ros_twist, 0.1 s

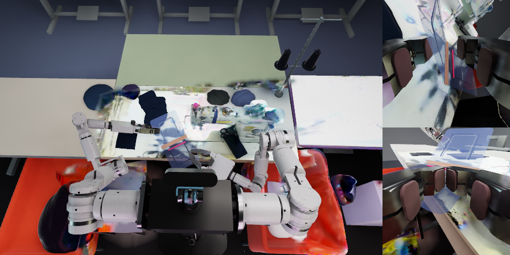R 397 17 20, 52 84 -13, 85 -53 0, 17. L 520 231 92, 11 -91 -39, -62 -37 69, 55. Camera -129 -10 1393, 46 2 -89, 2 -100 -1

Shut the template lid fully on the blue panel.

right_twist: {linear: {x: 0.000, y: 0.000, z: 0.000}, angular: {x: 0.00, y: 0.00, z: 0.00}}
right_gripper: {position: 0.017}
left_twist: {linear: {x: -0.030, y: -0.029, z: 0.041}, angular: {x: -0.13, y: -0.43, z: -0.13}}
left_gripper: {position: 0.055}
